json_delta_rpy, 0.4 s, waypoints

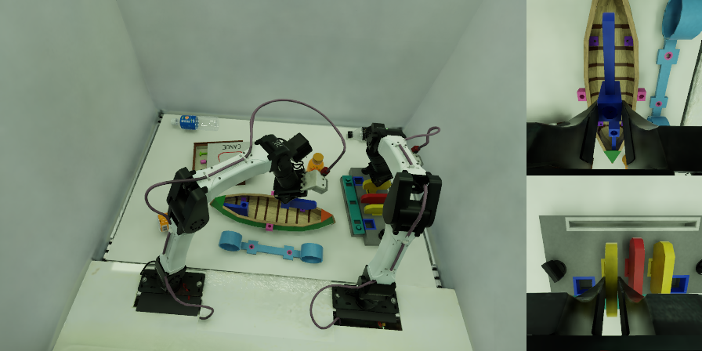R 381 -376 113, 3 -56 -83, -100 -9 2, 14. L 261 -41 163, -3 -40 -91, -100 7 0, 28. Camera -195 21 944, 56 2 -83, 7 -100 2

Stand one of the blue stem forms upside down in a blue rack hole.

{"right": {"position": {"x": 2.7, "y": 0.1, "z": 1.0}, "rotation": {"roll": 0.0, "pitch": -1.2, "yaw": 0.0}, "grip": 0.00}, "left": {"position": {"x": -0.3, "y": 0.0, "z": -0.2}, "grip": 0.00}}
